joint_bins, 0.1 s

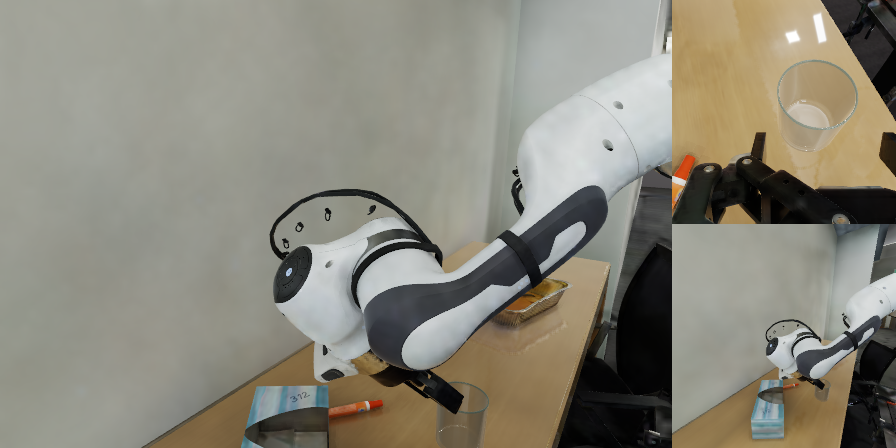R joints 35 40 -2 -85 -23 85 -32, 513 206 118, -26 -67 -70, -94 35 1, 89. Camera 309 771 518, 55 -80 -23, -82 -57 0

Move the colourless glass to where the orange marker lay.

129 129 128 128 127 127 127 255
